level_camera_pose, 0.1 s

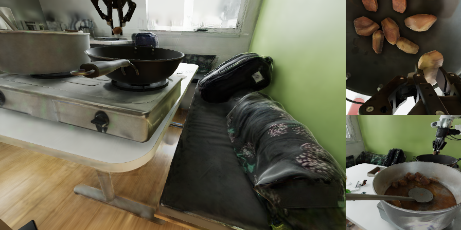R -194 -3 561, -11 98 19, -89 -1 -46, 24. Camera 287, 2 50 87, 100 -5 0
R452499390489598519411499454024

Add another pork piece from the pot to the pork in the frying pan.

R462504384493598519410502457000
